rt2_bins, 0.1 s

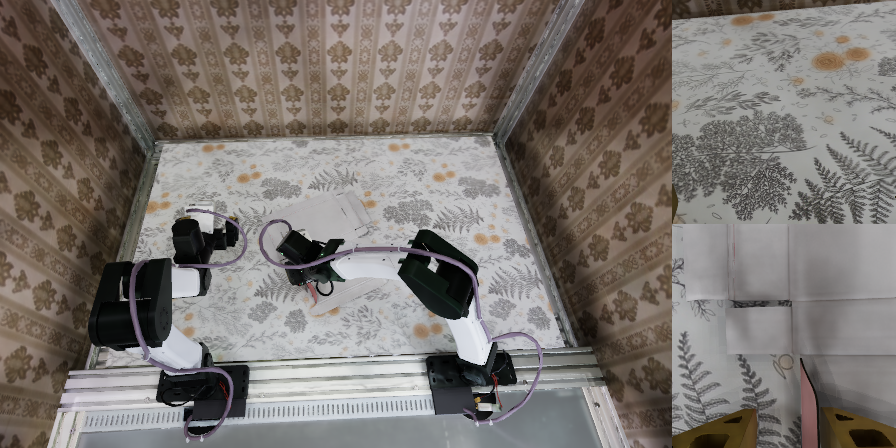R 267 91 21, 35 31 -88, 39 -91 -16, 25. L 393 321 84, 91 2 -41, -1 -100 -6, 93. Camera -146 25 935, 52 -3 -86, -5 -100 1

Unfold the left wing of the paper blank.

0 128 128 128 128 128 128 187 128 128 128 128 128 128 0
